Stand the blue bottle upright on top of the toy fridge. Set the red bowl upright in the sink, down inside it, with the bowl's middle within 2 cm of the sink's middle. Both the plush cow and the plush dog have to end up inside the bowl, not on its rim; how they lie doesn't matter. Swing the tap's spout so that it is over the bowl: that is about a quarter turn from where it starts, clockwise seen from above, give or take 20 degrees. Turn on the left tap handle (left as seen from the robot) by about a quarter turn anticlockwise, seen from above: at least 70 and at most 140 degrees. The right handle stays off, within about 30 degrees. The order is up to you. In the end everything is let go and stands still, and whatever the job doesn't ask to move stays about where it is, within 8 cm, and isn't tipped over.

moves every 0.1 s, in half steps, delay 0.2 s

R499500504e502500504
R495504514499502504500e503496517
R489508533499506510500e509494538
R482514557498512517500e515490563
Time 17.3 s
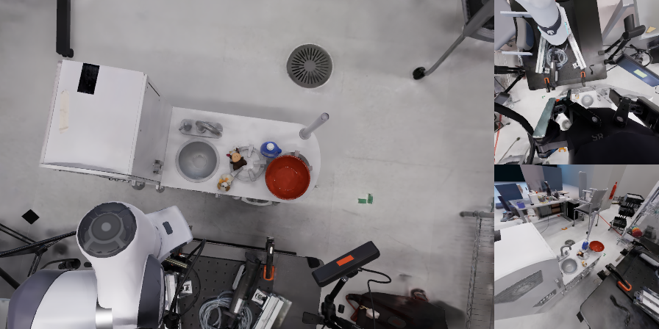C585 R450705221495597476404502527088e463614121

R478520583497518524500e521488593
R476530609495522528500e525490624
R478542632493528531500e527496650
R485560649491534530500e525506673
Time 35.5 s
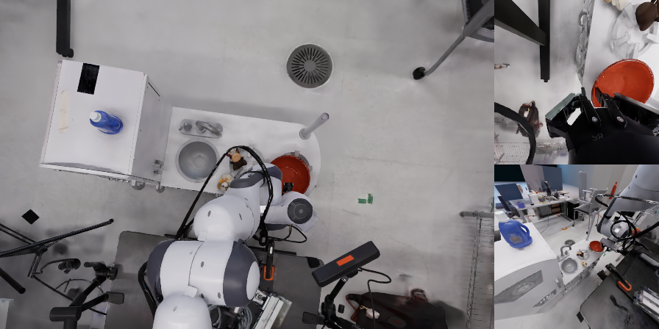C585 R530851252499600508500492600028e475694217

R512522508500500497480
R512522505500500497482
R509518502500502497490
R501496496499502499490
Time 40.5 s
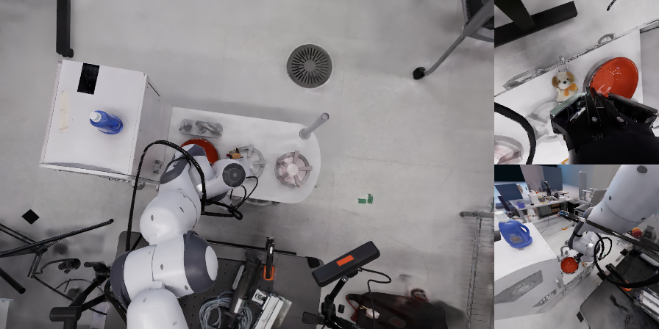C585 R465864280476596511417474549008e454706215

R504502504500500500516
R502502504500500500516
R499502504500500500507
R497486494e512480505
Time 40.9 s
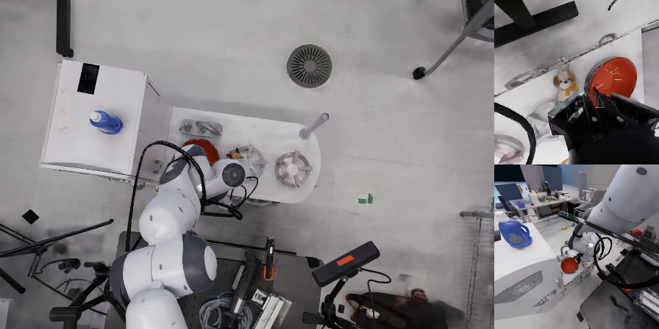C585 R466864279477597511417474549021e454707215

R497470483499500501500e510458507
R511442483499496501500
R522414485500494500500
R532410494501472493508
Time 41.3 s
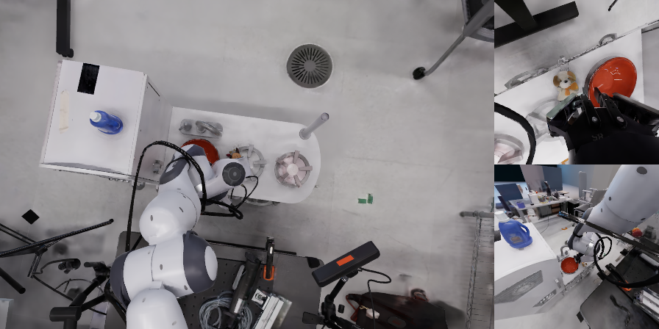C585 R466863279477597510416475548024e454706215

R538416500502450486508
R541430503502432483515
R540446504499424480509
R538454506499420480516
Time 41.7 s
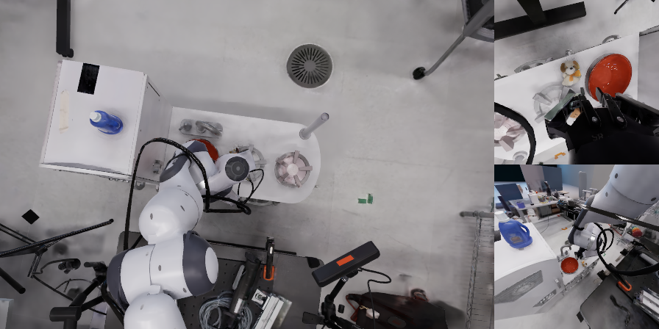C585 R472854282480598509409478536033e455699216

R540458510498418479509
R540458518499418480516
R541458527501420482509
R537466534502426483515
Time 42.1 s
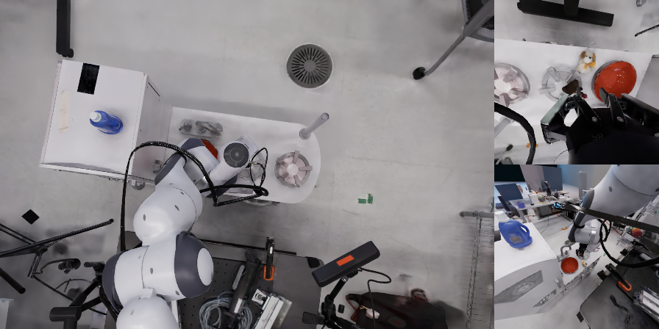C585 R479849284489599502401489499051e453696216

R533476538502430486507
R522500523501452490506
R515522511498470496500
R507528501499484499500
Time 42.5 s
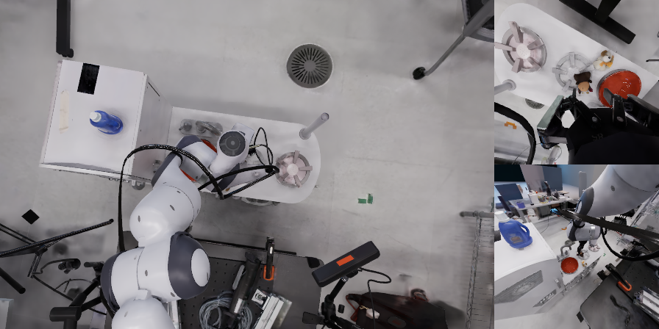C585 R485844289499600500406499465066e452696216

R503524500500490500500
R502514504501492501500
R500504508501492501500
R500498511503494503500
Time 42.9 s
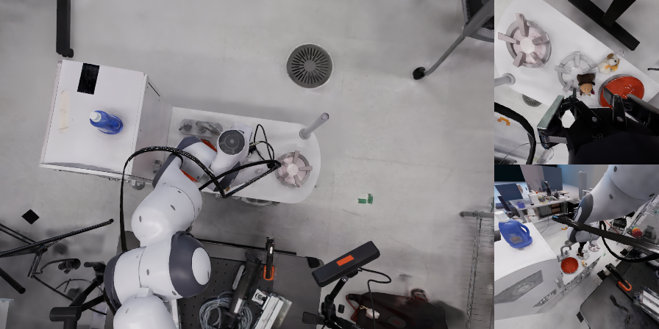C585 R486847289501600499409500459066e452699216

R500498508503494503500
R500498506
hold
hold
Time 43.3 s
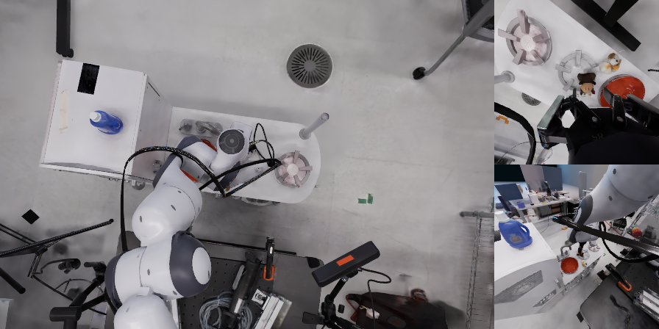C585 R486847290501600499410500456066e452699216

R494500500
R494502500
R492502500
R494500500
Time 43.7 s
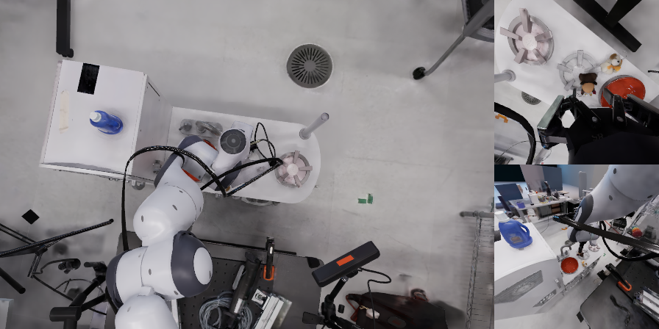C585 R487847290501600500411500455066e453699216

hold
hold
hold
hold
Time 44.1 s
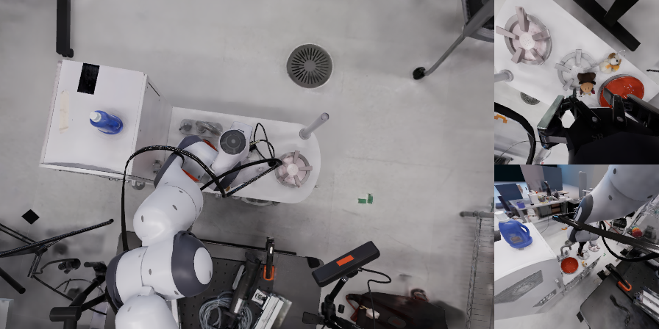C585 R486847290500600500410500456066e453700216

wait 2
R500510508
R499524516501500499500
R499546518
R499568516
R500580508
R500586503
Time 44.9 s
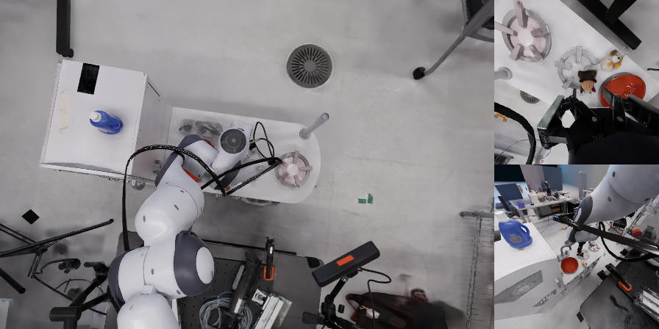C585 R486849292499600501411499455066e454702216

R501572496
R500556492e521552492
R500536494497502497488e520530496
R501520501498502496488
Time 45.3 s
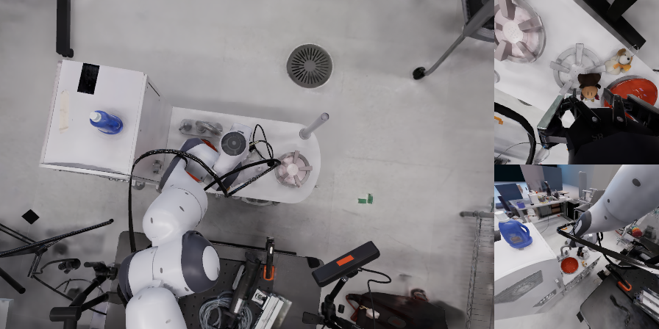C585 R485859291499600501411499455066e456711215

R506510505500504497479
R506506505501504496489
R506508503500502494460
R503508500500502494460
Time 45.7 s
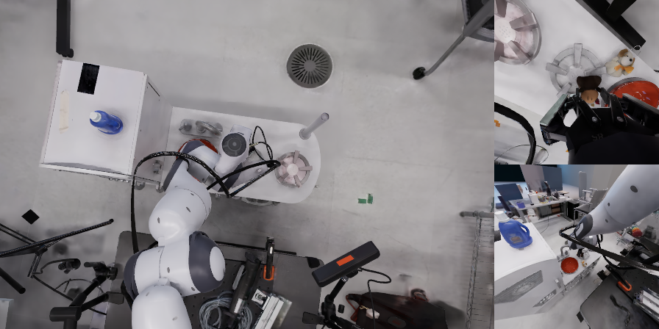C585 R485862291498600500411498455049e458713215

R503508500498502496460
R503508500500502497466
R501490490499506501469
R499472480499510504470e512452511
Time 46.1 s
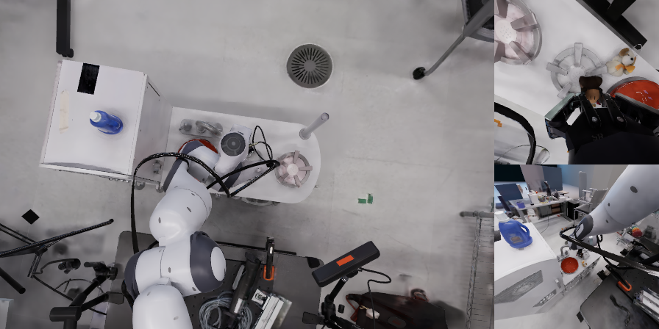C585 R485862291499600500410499456031e459713215

R485440481505522515470e522408518
R470406483509534525490
R419410482513542533490
R369424480516546539490
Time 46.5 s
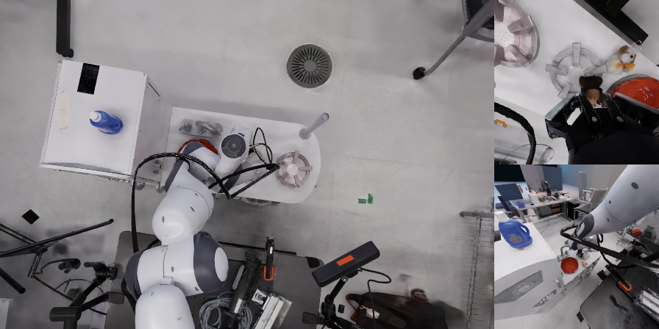C585 R485861291497600503408499462031e460711215

R335452470516542539490
R326476459514538535490
R354500455511528526490
R384514461509522522490
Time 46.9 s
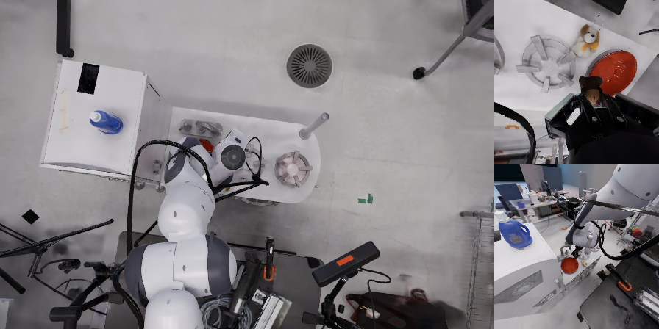C585 R468853294481597517402483485031e464701217

R428528472506510511490
R458540480503502506490
R476554491
R479562499
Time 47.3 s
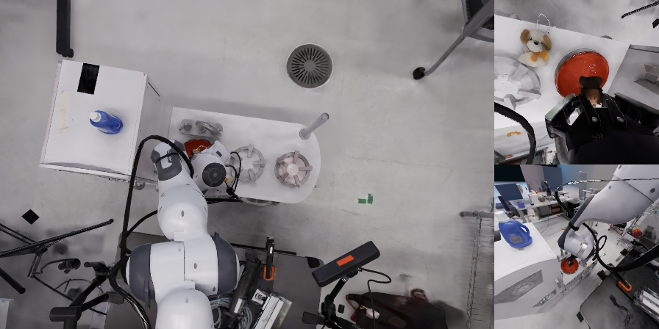C585 R450855290474593524404474497031e465702217

R480568504
R477574504
R479566497499494499490
R477556487497492500490
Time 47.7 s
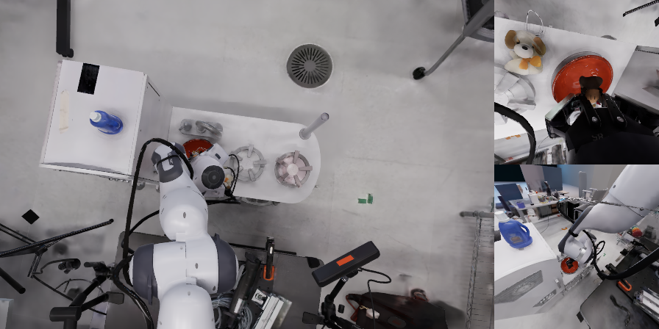C585 R448863290473593525404473497031e464710216

R481536488497492500490
R483520492497494500490
R487508496499494501490
R489504498499494501490
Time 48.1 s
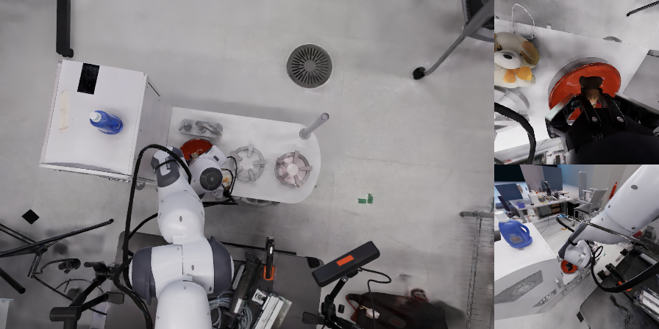C585 R447870289474593524404474497031e462717214

R488502495497494503490
R488504492496494502490
R491504489497494500490
R494502492
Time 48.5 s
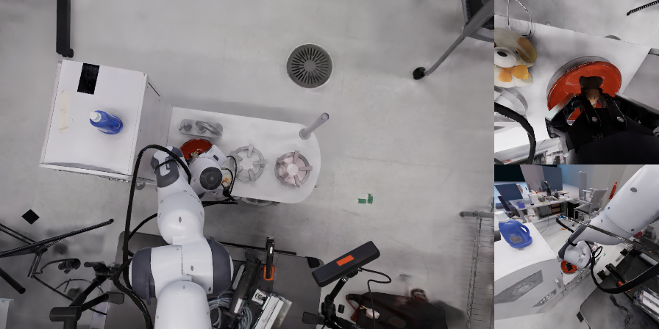C585 R446870290473593524404473496031e461718213

R494502495
R498500496
hold
hold
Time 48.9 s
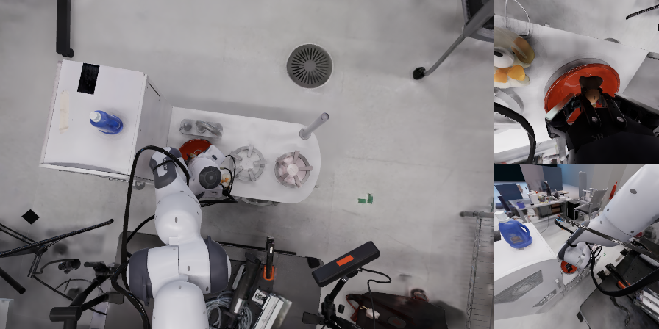C585 R445871289473593523404474494031e460718213

hold
hold
R500498497499502501516
R500498497499502501516
R500498497499500501516
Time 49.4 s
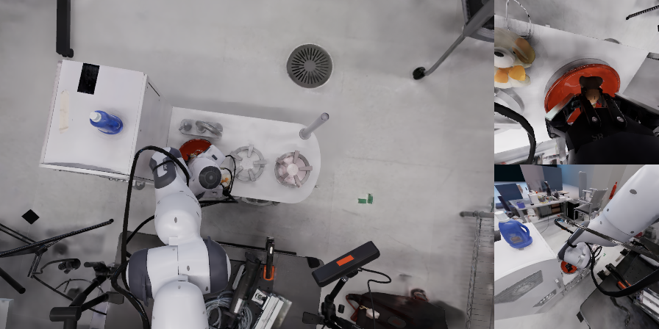C585 R445871289473593523404474494030e460718213

R501498499500500500510
R502484486497498500500
R503470473496498502500
R507440466
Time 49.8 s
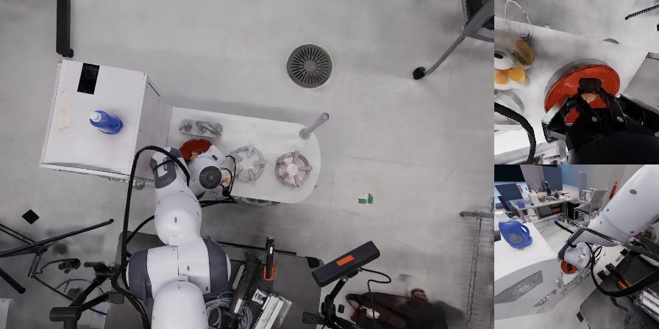C585 R445871289473593523404473495047e460718214

R514412464
R526390469
R537380469499498499500
R551394460491508492500
